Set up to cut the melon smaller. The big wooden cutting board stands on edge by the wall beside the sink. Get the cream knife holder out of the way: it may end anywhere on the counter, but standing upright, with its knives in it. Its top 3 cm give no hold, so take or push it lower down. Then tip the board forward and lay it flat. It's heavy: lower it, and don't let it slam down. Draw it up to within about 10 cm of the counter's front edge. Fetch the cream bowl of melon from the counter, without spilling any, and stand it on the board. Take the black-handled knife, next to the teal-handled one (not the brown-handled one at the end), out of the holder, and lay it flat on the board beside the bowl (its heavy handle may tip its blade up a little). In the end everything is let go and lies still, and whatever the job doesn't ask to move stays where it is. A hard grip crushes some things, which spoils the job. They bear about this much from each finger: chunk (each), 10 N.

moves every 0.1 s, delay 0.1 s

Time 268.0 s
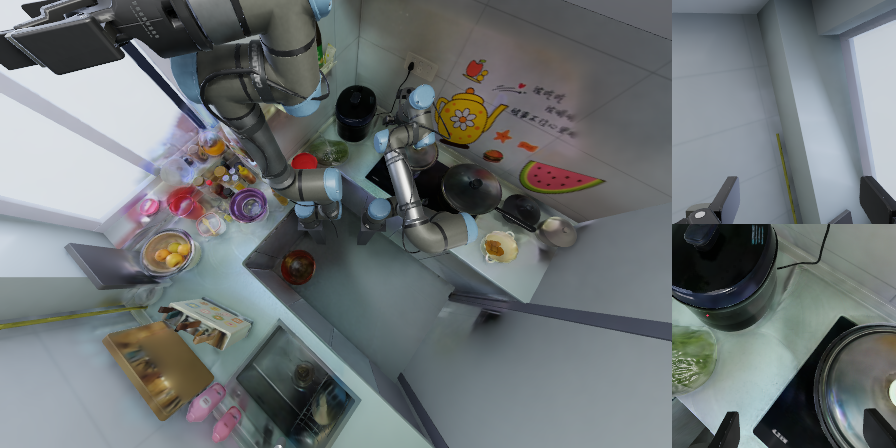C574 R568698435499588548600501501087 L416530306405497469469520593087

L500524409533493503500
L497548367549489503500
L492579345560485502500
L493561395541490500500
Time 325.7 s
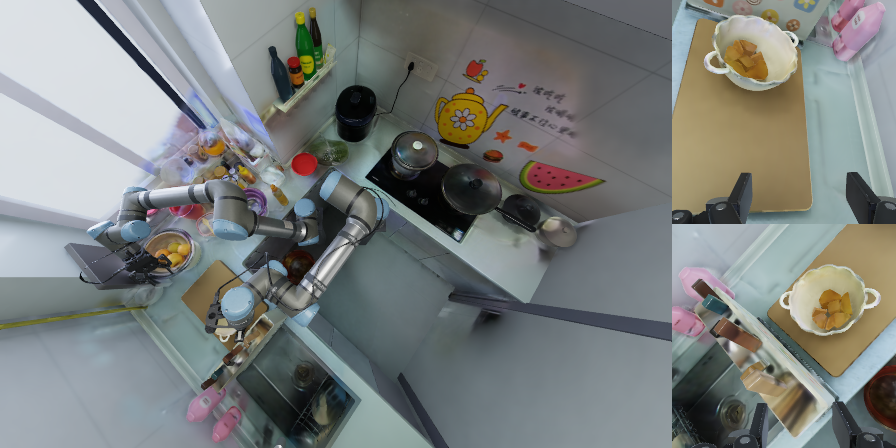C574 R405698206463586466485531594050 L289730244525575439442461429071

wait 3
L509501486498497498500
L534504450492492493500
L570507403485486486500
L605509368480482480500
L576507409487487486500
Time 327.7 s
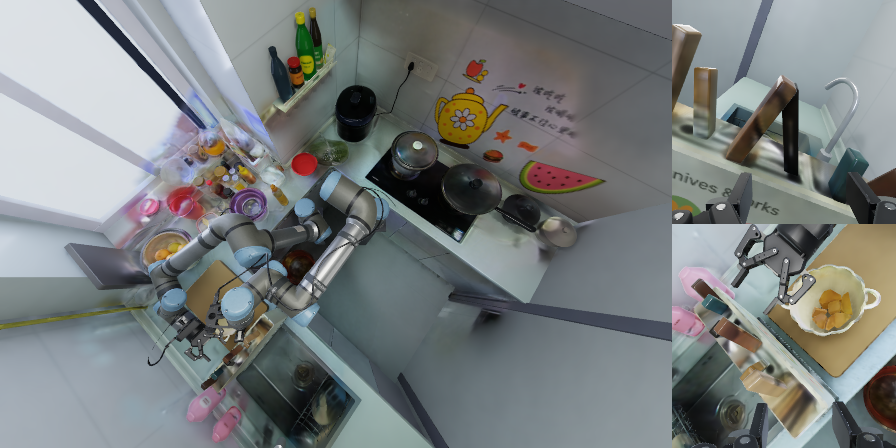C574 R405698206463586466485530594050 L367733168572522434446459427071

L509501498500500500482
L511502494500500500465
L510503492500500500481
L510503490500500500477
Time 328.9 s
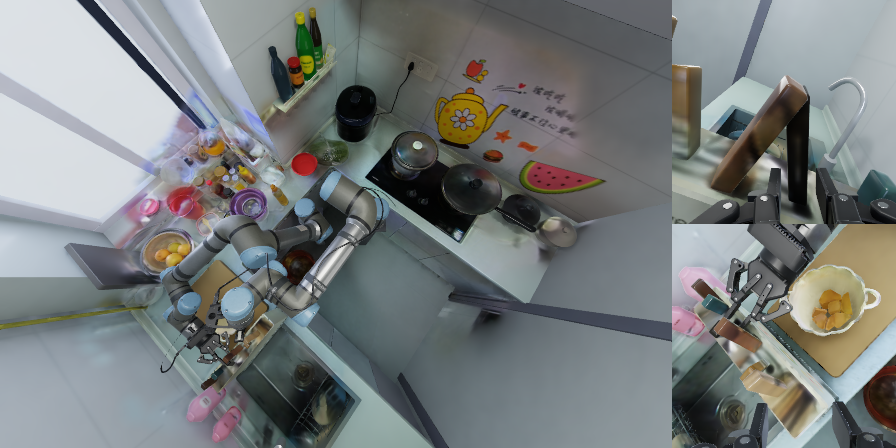C574 R405698206463586466485530594050 L377735160572522434446459427029

L511503489
L509503492
L506503495
L503502498
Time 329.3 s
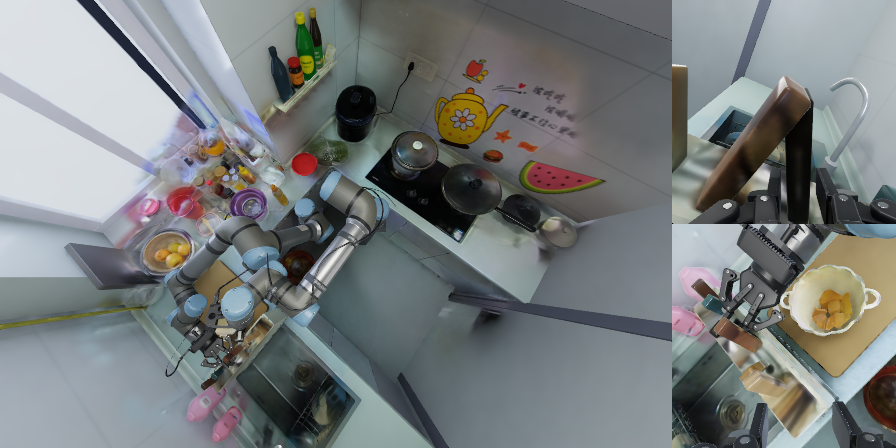C574 R405698206463586466485530594050 L380736157572522434446459427029

L502500498
hold
hold
L500500500500500500470
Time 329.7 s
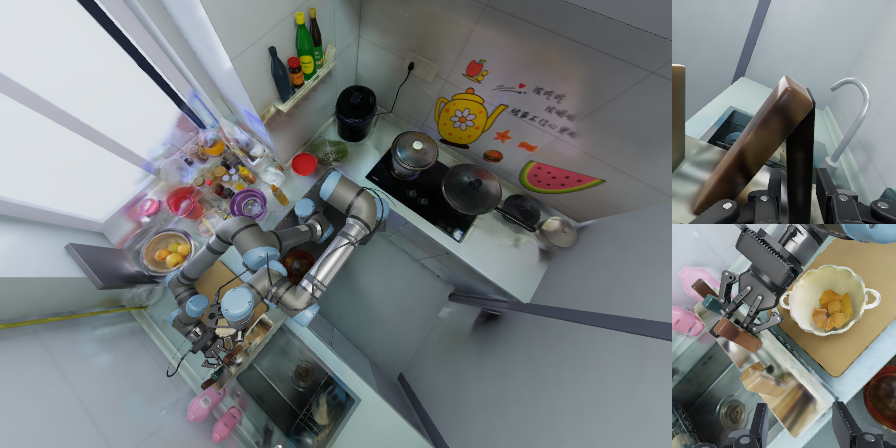C574 R405698206463586466485530594050 L381736156572522434446459427029

L500500500500500500470
L500501500500500500472
L500501500500500500483
L499496498500500500483
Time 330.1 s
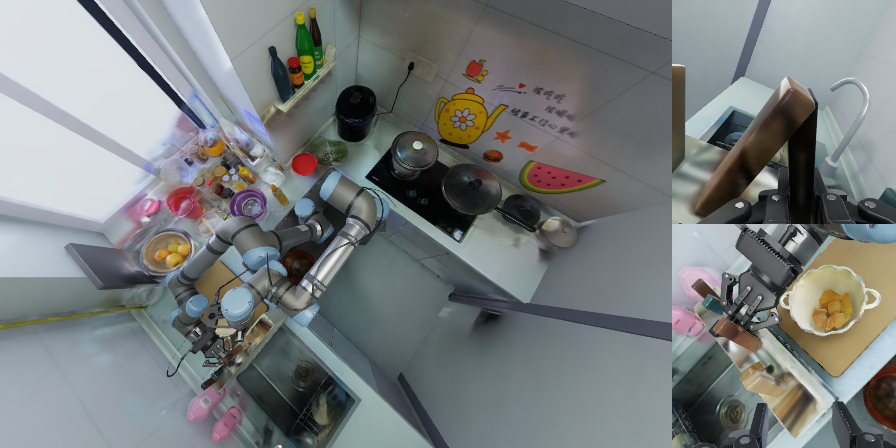C574 R405698206463586466485530594050 L381736156572522434446459427017

L498492497500500500483
L498487497
L498486499
L499483499
L500481500
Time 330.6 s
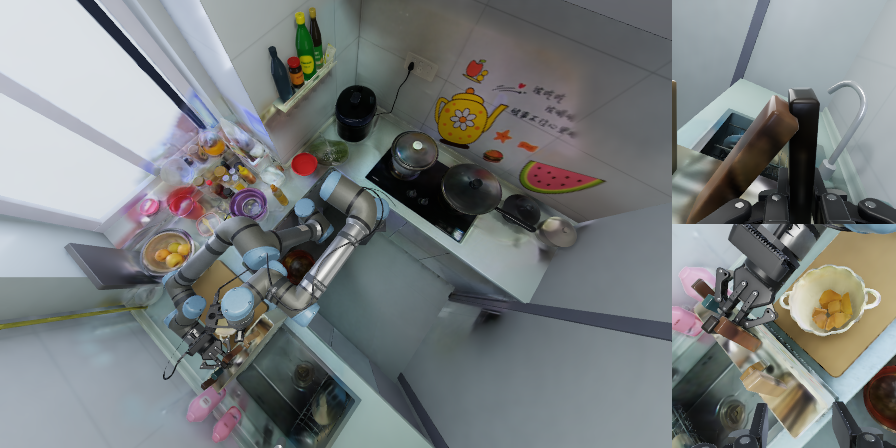C574 R405698206463586466485530594050 L380733156572522434446459427017

L500481500
L500482500
L499482499
L500482500
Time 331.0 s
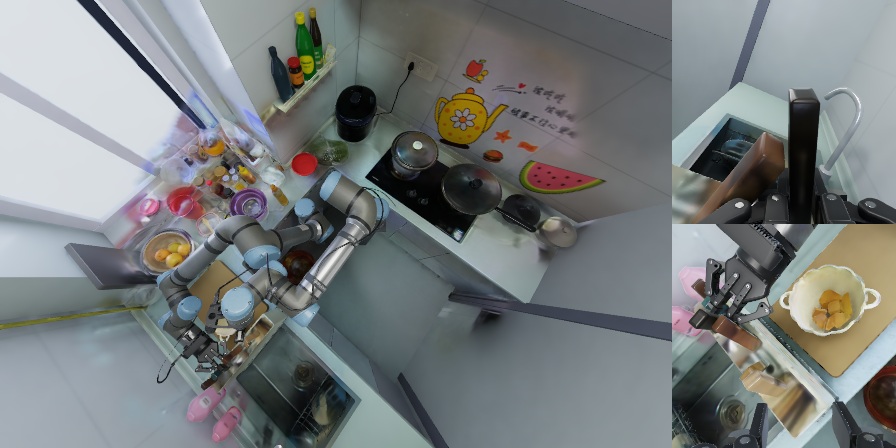C574 R405698206463586466485530594050 L380727156572522434446459427017

L500486500
L500486500
L500485500
L500482500
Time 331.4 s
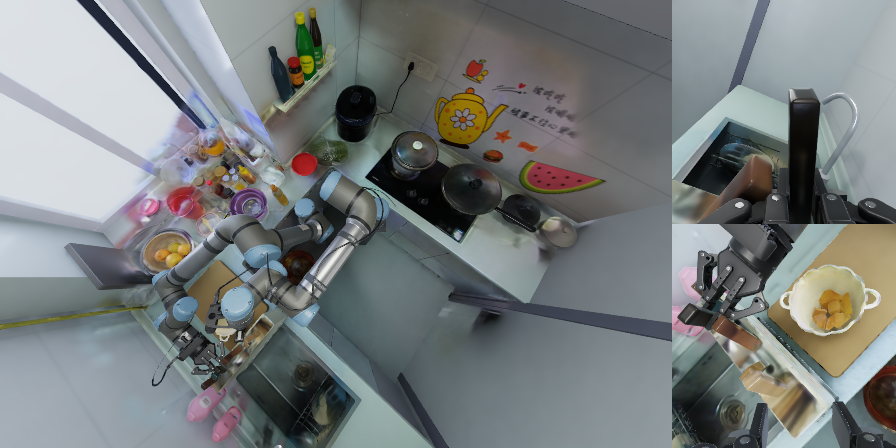C574 R405698206463586466485530594050 L380722156572522434446459427017

L500482500
L500482500
L500481500
L500481500
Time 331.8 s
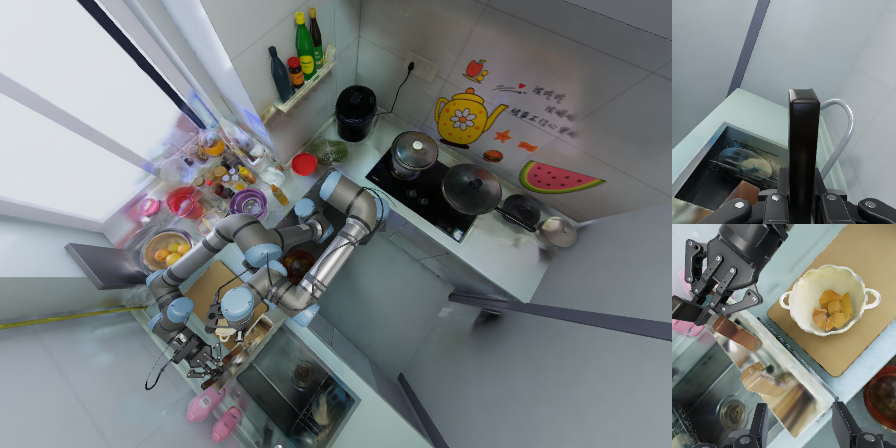C574 R405698206463586466485530594050 L380716156572522434446459427017

L500481500
L500487500
L500487500
L500485500
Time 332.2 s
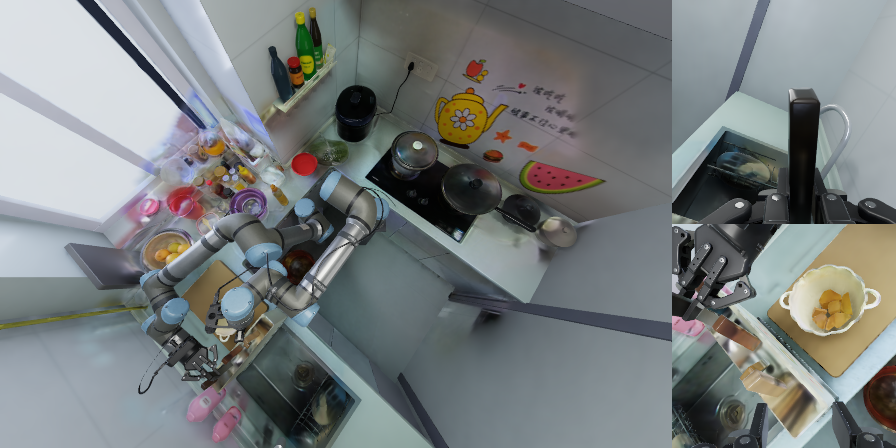C574 R405698206463586466485530594050 L380711156572522434446459427017

L500481500
L500481500
L500482500
L500482500
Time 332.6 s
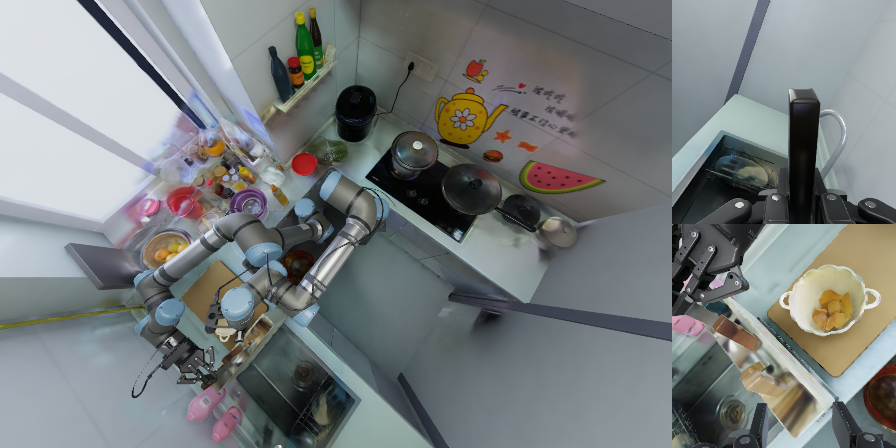C574 R405698206463586466485530594050 L380705156572522434446459427017

L500482500
L500481500
L500486500
L500487500
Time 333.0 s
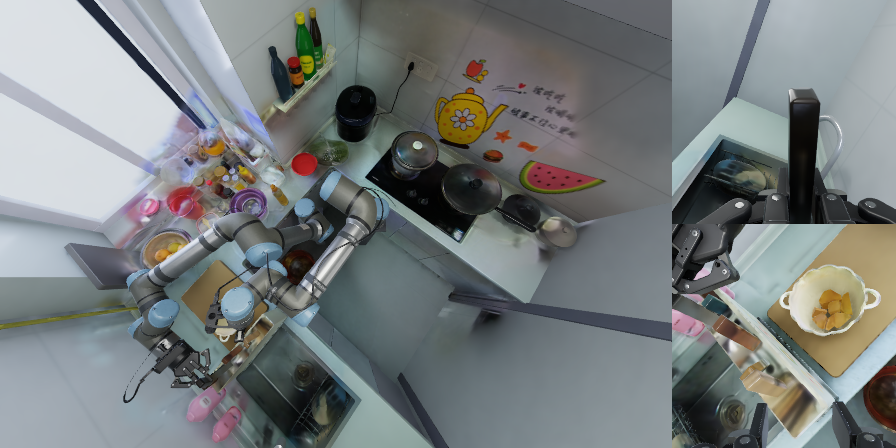C574 R405698206463586466485530594050 L380699156572522434446459427017

L500486500
L500482500
L500483500
L499484499
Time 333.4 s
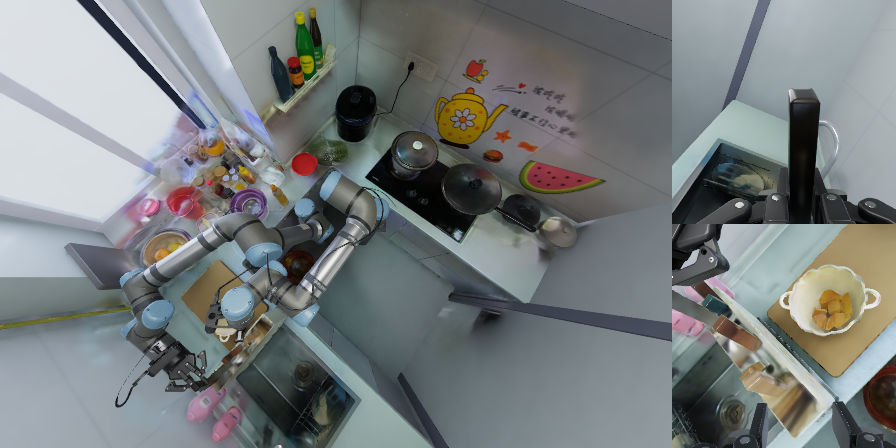C574 R405698206463586466485530594050 L380694156572522434446459427017

L499484499
L499484499
L500484500
L500490500
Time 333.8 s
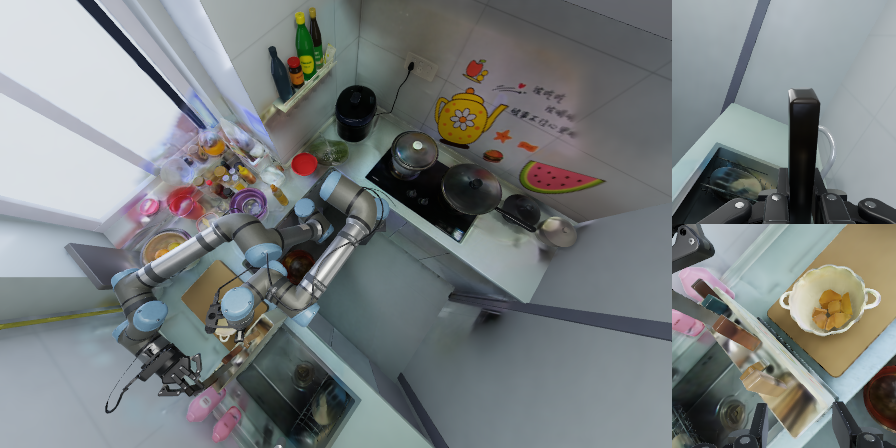C574 R405698206463586466485530594050 L380687156572522434446459427017

L500490500
L499488499
L497485502
L495486505
